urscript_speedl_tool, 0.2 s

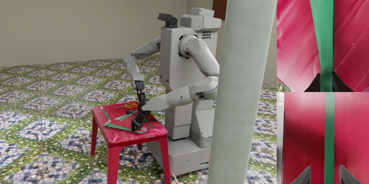R 52 824 1784, 22 89 -41, -94 8 -33, 35. L -33 833 1537, -42 88 20, 55 8 83, 14. Camera 870, 0 34 94, 100 0 0

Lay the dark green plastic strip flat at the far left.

speedl(in_tool([0.000, 0.000, 0.000, 0.00, 0.00, 0.00]), a=5) # right
rq_move(157) # right
speedl(in_tool([0.010, -0.006, -0.014, 0.01, 0.01, 0.01]), a=5) # left
rq_move(236) # left
